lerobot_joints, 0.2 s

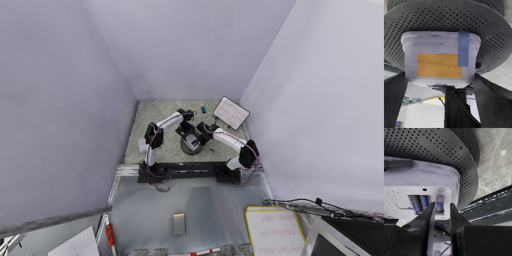R joints 45 85 64 -57 1 92, 191 -70 121, 16 13 -98, -71 -67 -21, 18. L joints -39 117 100 -76 12 -82, 248 12 121, -16 -14 -98, 68 -73 -1, 84. Camera -160 12 972, 50 -3 -87, 1 -100 3
{"right_j1.pos": 45.0, "right_j2.pos": 85.5, "right_j3.pos": 63.8, "right_j4.pos": -56.5, "right_j5.pos": 1.3, "right_j6.pos": 91.8, "right_grip.pos": 19, "left_j1.pos": -39.2, "left_j2.pos": 117.2, "left_j3.pos": 100.4, "left_j4.pos": -75.9, "left_j5.pos": 11.9, "left_j6.pos": -82.3, "left_grip.pos": 87}

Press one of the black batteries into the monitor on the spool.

{"right_j1.pos": 44.9, "right_j2.pos": 84.9, "right_j3.pos": 63.6, "right_j4.pos": -55.6, "right_j5.pos": 1.4, "right_j6.pos": 92.5, "right_grip.pos": 19, "left_j1.pos": -39.3, "left_j2.pos": 120.1, "left_j3.pos": 99.1, "left_j4.pos": -75.7, "left_j5.pos": 8.1, "left_j6.pos": -82.7, "left_grip.pos": 44}
